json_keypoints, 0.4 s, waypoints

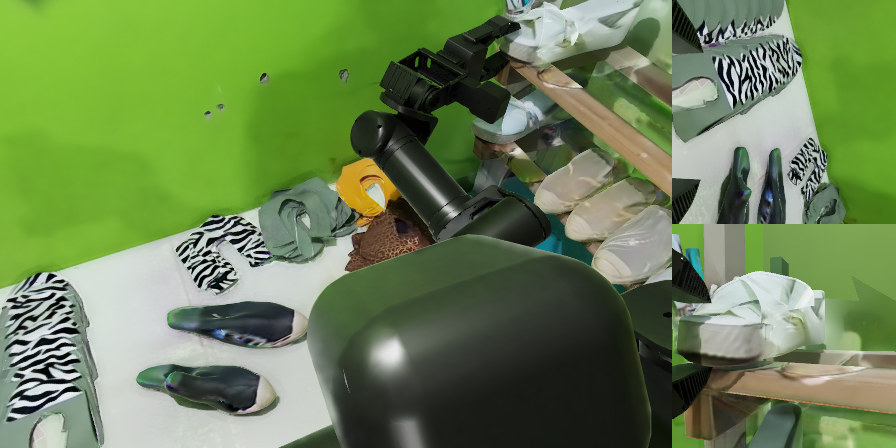R 599 -483 347, 27 -96 0, -1 0 -100, 50. L 264 428 225, 74 -34 -58, -41 -91 2, 94. Camera -21 105 805, 59 -25 -77, -39 -92 0
{"right": {"points": [567.0, -367.9, 347.6, 599.7, -483.5, 382.4, 599.1, -483.3, 312.0]}, "left": {"points": [175.2, 469.1, 294.3, 240.8, 376.1, 225.6, 287.1, 480.7, 223.6]}}

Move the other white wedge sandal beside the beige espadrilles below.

{"right": {"points": [566.7, -370.2, 346.9, 598.8, -485.8, 356.6, 598.8, -485.8, 336.6]}}
